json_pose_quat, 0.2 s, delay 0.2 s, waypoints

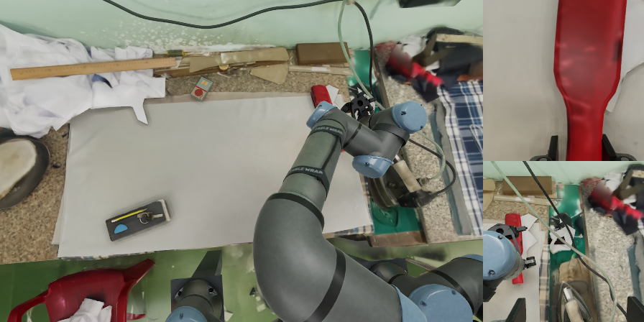R 376 -371 435, 50 -1 -87, -1 -100 1, 88. L 501 -209 36, 15 12 -98, 25 -96 -8, 38. Camera 268 184 850, 21 -6 -98, -8 -100 4
{"right": {"position": [0.376, -0.371, 0.435], "rotation": [0.006, 0.966, -0.005, 0.259], "gripper": 0.088}, "left": {"position": [0.501, -0.209, 0.036], "rotation": [0.051, -0.988, -0.123, -0.081], "gripper": 0.038}}

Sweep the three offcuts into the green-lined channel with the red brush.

{"left": {"position": [0.511, -0.312, 0.036], "rotation": [0.046, -0.993, -0.063, -0.084], "gripper": 0.000}}
